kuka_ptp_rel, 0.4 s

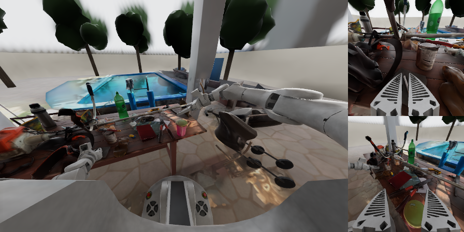R joints -5 -37 -84 -54 56 -14 56, 463 -30 276, 27 79 -54, 94 -33 0, 119. L joints 99 9 -30 -104 -16 34 4, 270 604 39, 76 44 -47, 50 -87 0, 19. Base. Camera -239 23 634, 86 0 -50, 0 -100 0

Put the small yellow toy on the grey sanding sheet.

R: GRIP(119.7)
L: PTP_REL {A1 2.16, A2 0.18, A3 0.49, A4 -10.05, A5 -1.81, A6 9.31, A7 0.70}
L: GRIP(19.6)
